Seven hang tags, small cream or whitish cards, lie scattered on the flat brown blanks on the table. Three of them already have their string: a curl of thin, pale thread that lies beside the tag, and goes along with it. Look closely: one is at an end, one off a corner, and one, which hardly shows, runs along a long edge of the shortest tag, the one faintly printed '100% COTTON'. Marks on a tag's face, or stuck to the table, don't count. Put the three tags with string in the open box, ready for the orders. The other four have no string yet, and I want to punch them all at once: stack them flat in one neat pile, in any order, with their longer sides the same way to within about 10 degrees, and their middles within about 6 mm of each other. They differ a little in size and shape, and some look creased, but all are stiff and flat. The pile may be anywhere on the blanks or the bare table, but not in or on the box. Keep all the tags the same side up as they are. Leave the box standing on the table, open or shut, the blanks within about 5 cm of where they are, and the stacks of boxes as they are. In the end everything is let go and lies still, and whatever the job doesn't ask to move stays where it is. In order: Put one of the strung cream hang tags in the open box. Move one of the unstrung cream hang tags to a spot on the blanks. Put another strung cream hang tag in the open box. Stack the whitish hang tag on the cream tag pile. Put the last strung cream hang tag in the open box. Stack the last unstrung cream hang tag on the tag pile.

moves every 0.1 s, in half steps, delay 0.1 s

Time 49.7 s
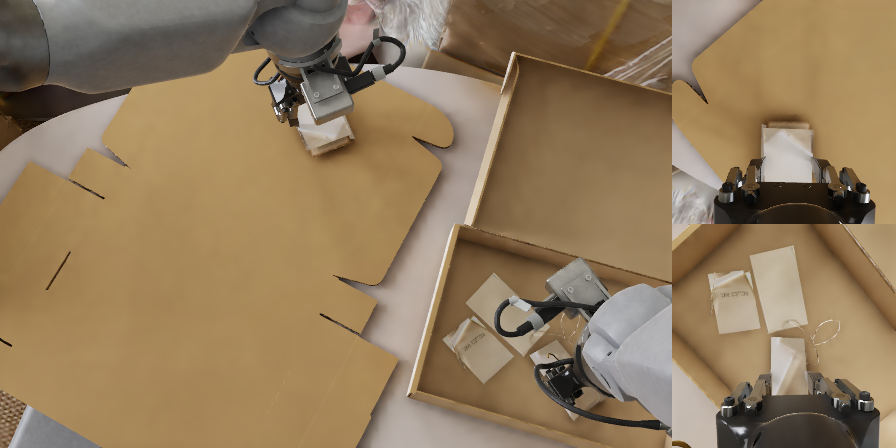C575 R568778279500600501583499556036e569614258 L498775358505600502408506462050e422657322

R500506500 L502504500
hold
hold
hold
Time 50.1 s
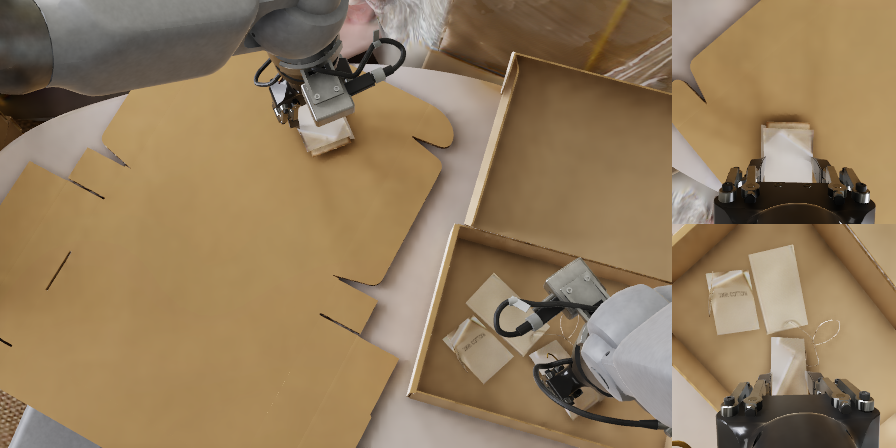C575 R568779279500600501583499556036e569614258 L498776358505600502408506462050e423657321

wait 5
R500500500498502500517 L500500500500502500517
R500500500498502500517 L500500500500502500517
R498500500500500500513 L500500502500500500514
hold
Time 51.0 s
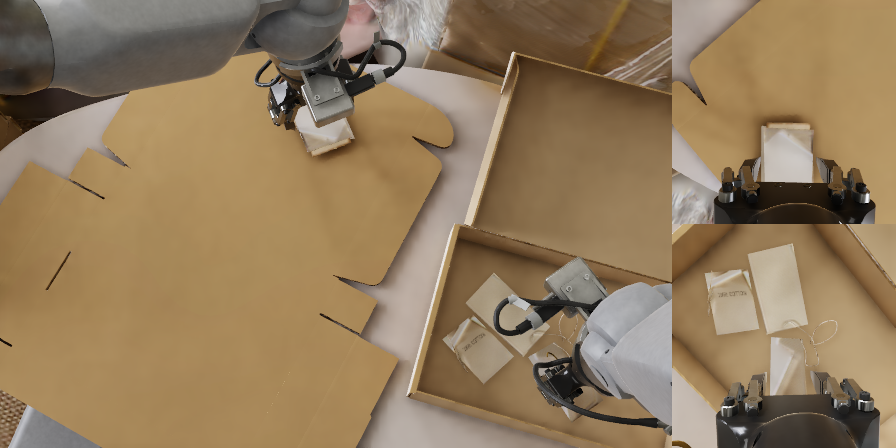C575 R568779279500600500583499556052e569615258 L498776358505600502407506463066e423657321

hold
hold
hold
R500488500 L502486500
R500476500 L502474500
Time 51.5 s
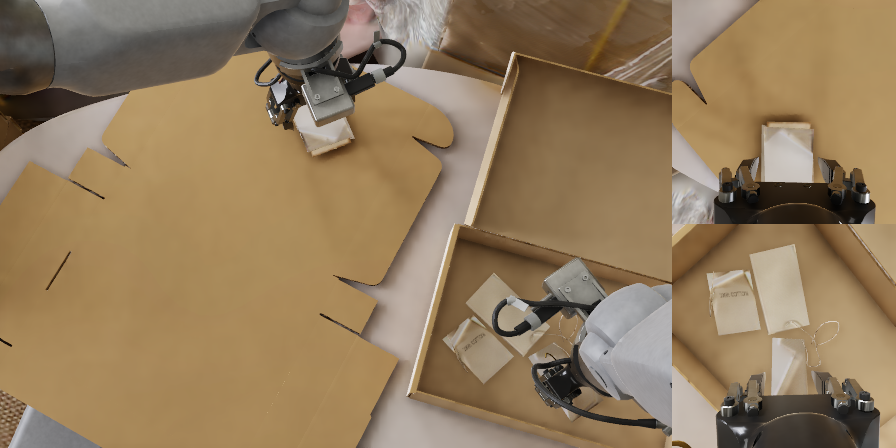C575 R567779279500600500583500556052e569612257 L498776357505600502407506463066e422656322

R502440502500500500527 L500458502500500500516
R502412502500500500527 L498448502500500500516
R498394506502500502528e520412442 L500438502500500498517
R494392502502500502514e517414433 L500434500500500498509
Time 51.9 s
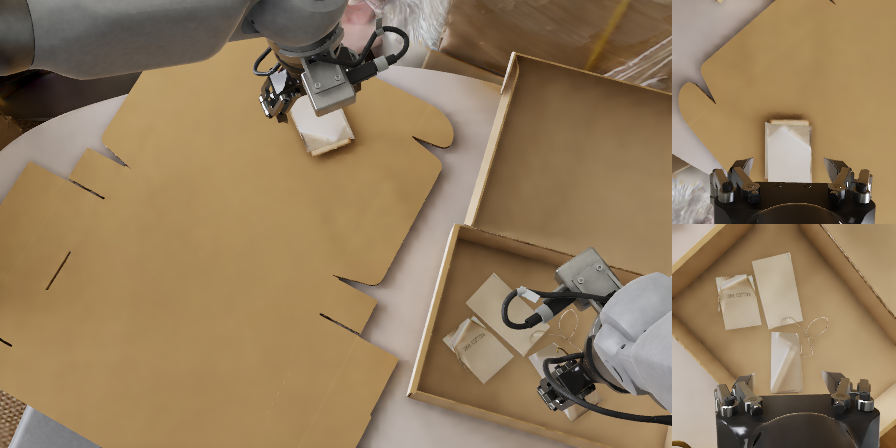C575 R568763279501600500583500556080e571603253 L498766358505600502407506463083e419653325

R494434502500500502507 L500458500500500500505
R492478505 L502484500
Le496508496
Le496508496
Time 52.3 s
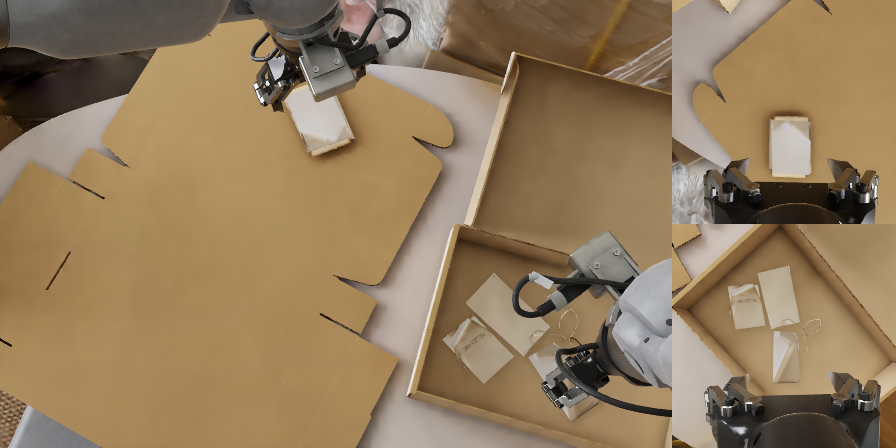C575 R568755279500600500583500556087e572594247 L498761358505600503407506463087e416650327

L500502494
L498502496
hold
hold
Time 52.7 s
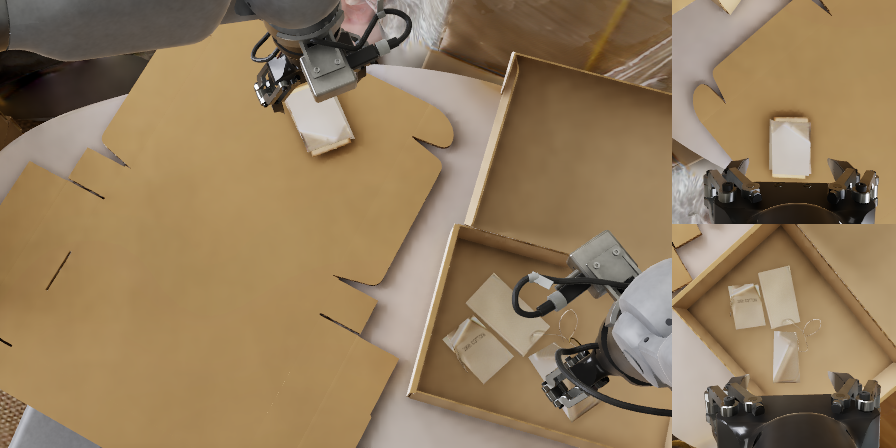C575 R568755279500600500583500556087e572594247 L498761358505600502407506463087e416651327

hold
hold
hold
hold
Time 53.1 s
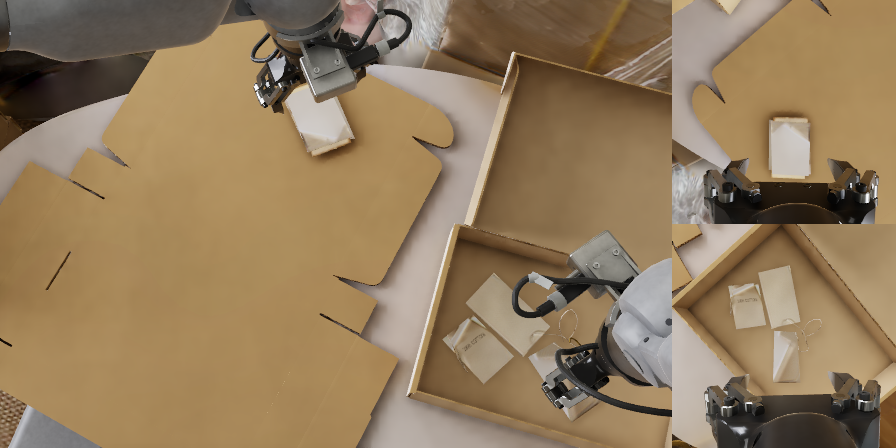C575 R568755279500600500583500556087e572594247 L498761358505600502407506463087e416651327

hold
hold
hold
hold
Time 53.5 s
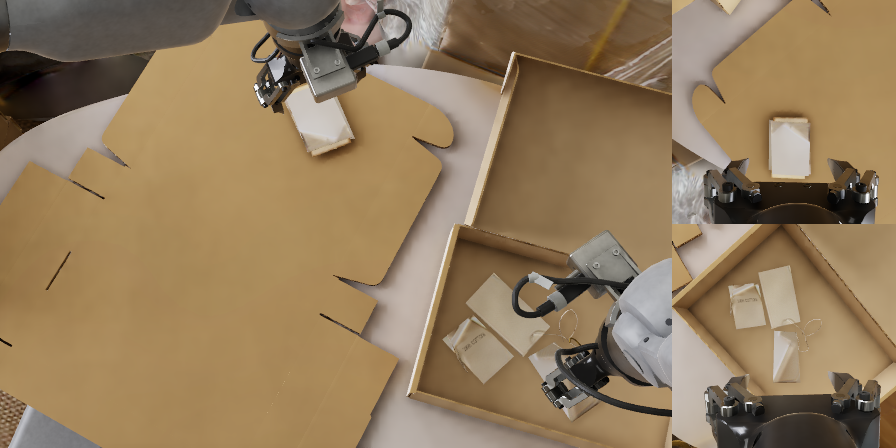C575 R568755279500600500583500556087e572594247 L498761358505600502407506463087e416651327

hold
hold
hold
hold
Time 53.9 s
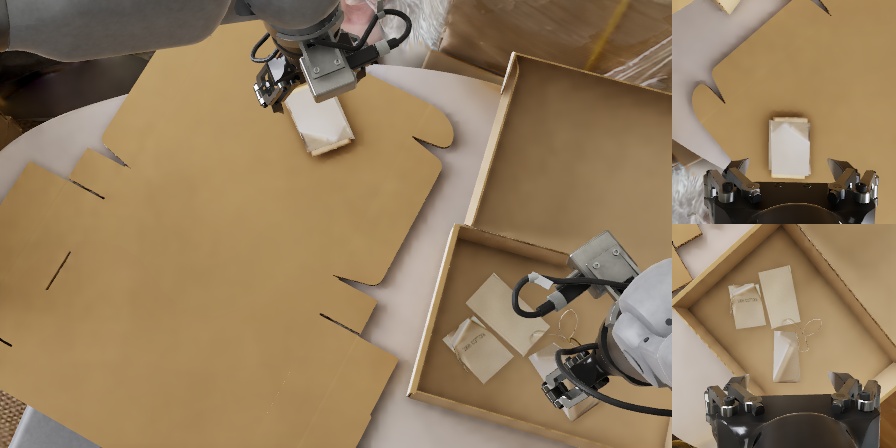C575 R568755279500600500583500556087e572594247 L498761358505600502407506463087e416651327

done
